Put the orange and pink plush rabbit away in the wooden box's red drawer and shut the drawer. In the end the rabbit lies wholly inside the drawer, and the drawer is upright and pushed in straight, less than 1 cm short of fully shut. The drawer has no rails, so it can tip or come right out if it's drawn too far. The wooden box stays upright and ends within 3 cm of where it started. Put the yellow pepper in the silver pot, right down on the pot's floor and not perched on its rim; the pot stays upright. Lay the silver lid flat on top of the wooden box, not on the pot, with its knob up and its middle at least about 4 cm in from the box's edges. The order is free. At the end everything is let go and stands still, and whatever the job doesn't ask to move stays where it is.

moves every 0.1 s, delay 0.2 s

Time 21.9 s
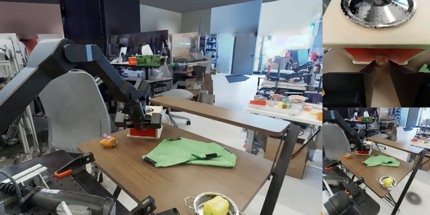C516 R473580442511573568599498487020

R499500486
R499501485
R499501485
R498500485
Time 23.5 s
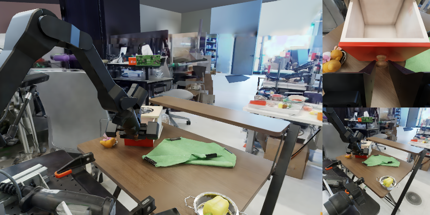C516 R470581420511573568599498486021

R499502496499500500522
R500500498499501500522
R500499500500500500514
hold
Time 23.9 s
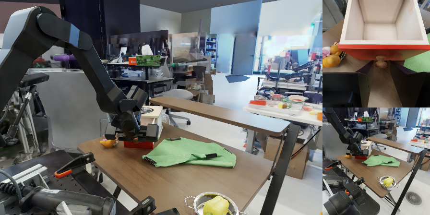C516 R470582418510573567599498486046

hold
hold
hold
R499492490500500500514
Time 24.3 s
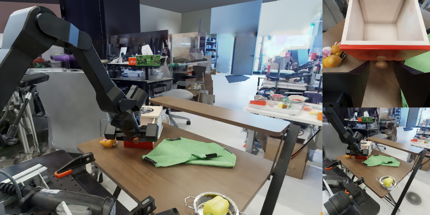C516 R470582418510573568599498487042

R499481482500500499514
R484476489499502500515
R470474500498503500506
R462474505498503500514
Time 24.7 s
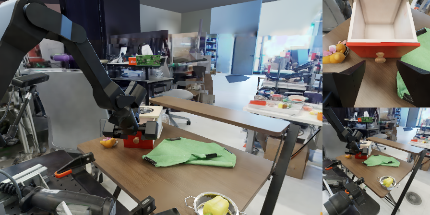C516 R468576414511573567599497486059

R463474504498503500508
R464475504498504500514
R464474505499504500507
R479483503500503500505
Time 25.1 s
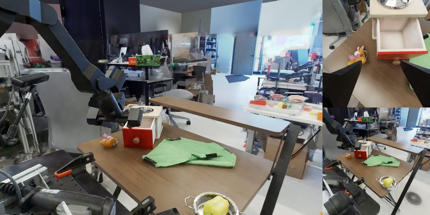C516 R453565417514575565598497482076

R494494501
R502500500
hold
hold
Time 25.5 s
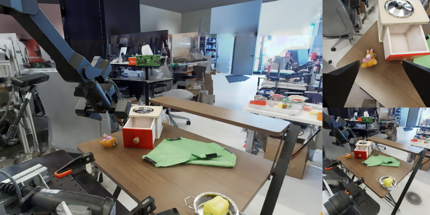C516 R448561418517575564598497478082

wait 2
R496511503
R485536509
R476557509
R478550505
R490524501
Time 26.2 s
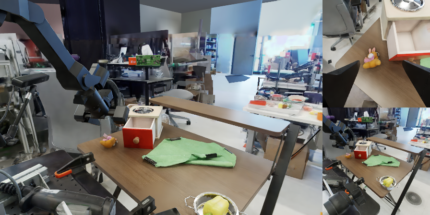C516 R442573420516575564598497480082

R499504501
hold
hold
hold
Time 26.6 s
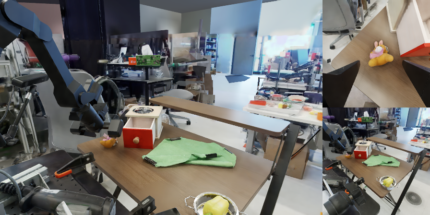C516 R440579421516575564598497479082

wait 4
R501504504496504498490
R502507508493509497490
R501507510493510497500
R502510508496505499500
R504511509
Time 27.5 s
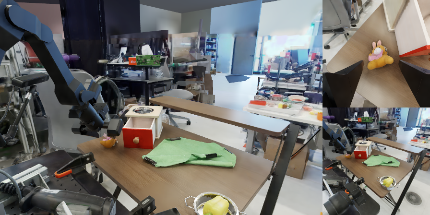C516 R440581423524579557595491471074

R504512509
R503511509
R502511509
R501508506
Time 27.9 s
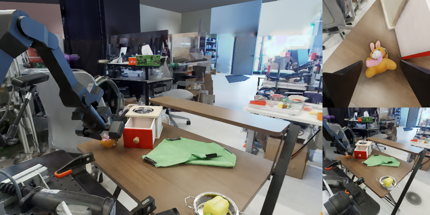C516 R442586427525579555595491470072

R502505504
R501503504
R500503502500500500460
R500501500500500500460
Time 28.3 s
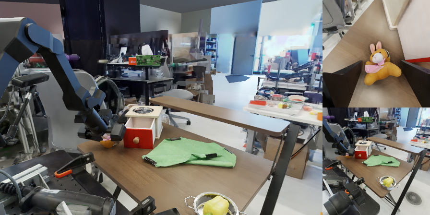C516 R442589428525579555595491470072

R500500500500500500460
R500501500500500500474
R500500500500500500475
R500500500500500500475
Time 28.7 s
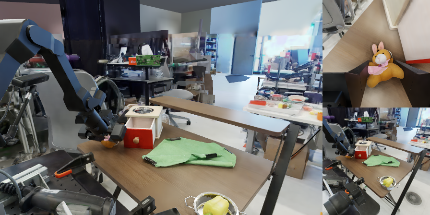C516 R442589429525579555595491470044

R500489500
R500479499
R500468500
R500464500
R500463499
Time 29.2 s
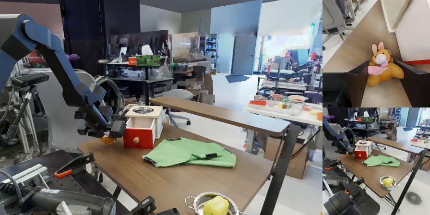C516 R442582429525579555595491470043

R500462500
R519465500495498502490
R538467502491496504490
R549468502488494505490
